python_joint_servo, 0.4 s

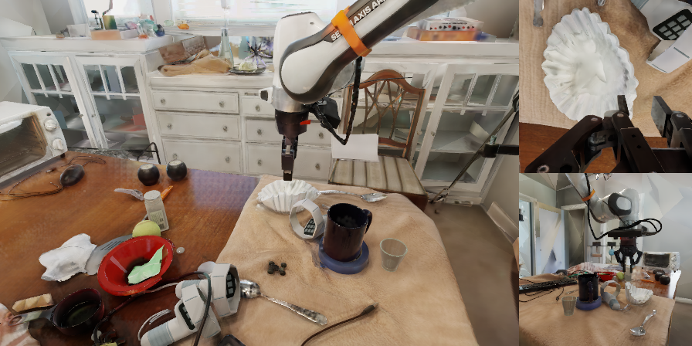R joints 16 27 -20 -105 11 131 -31, 646 -30 142, 1 -1 -100, -36 93 -1, 30. Camera 384 532 507, 45 -73 -51, -85 -52 -1
arm.servo_j([0.276, 0.464, -0.355, -1.834, 0.192, 2.280, -0.537])
arm.gripper.move(0.030)

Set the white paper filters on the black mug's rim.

arm.servo_j([0.269, 0.477, -0.346, -1.827, 0.203, 2.278, -0.555])
